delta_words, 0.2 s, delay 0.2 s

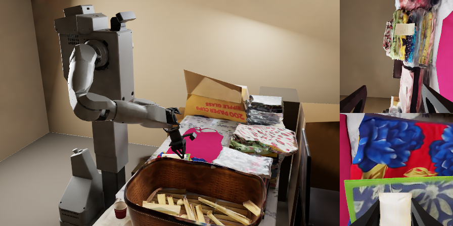R 67 787 1508, 35 93 -10, -25 -1 -97, 35. L 59 739 1914, 73 2 -68, -8 99 -6, 67. Camera 961, 0 34 94, 100 0 0

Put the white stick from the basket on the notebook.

R right 6 down 5 away 6 ccw 2 close 11 L right 2 up 2 tipaway 0 open 1
